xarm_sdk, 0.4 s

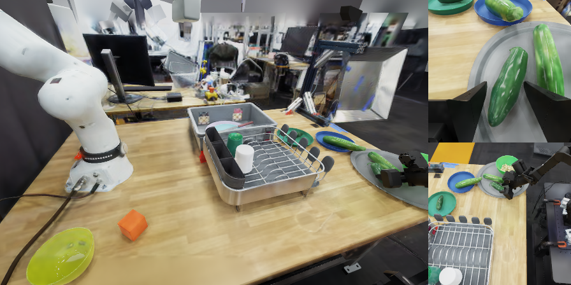R 378 -202 32, 73 -11 -67, -15 -99 0, 54. Camera 113 576 493, 79 -25 -56, -29 -96 2
arm.set_servo_cartesian([377.7, -201.5, 32.2, -180.0, -47.9, -8.8])
arm.set_gripper_position(535)

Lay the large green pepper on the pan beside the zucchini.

arm.set_servo_cartesian([376.1, -201.2, 35.3, -179.5, -47.6, -9.2])
arm.set_gripper_position(549)
